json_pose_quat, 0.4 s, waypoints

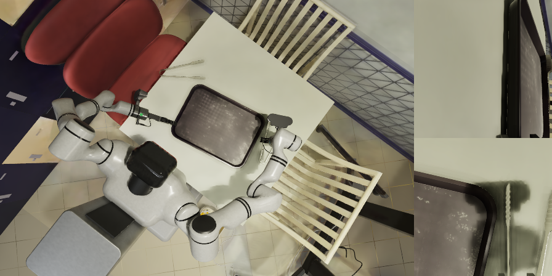R 408 -298 78, 5 1 -100, 39 -92 1, 29. L 213 128 25, 32 -81 -50, 15 -47 87, 30. Camera 177 -100 1261, 6 4 -100, 60 -80 1
{"right": {"position": [0.408, -0.298, 0.078], "rotation": [0.001, -0.980, -0.198, -0.024], "gripper": 0.029}, "left": {"position": [0.213, 0.128, 0.025], "rotation": [0.492, 0.852, 0.147, 0.102], "gripper": 0.030}}

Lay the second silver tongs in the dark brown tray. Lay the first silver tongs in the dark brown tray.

{"right": {"gripper": 0.030}, "left": {"position": [0.208, 0.151, 0.043], "rotation": [0.489, 0.855, 0.138, 0.104]}}
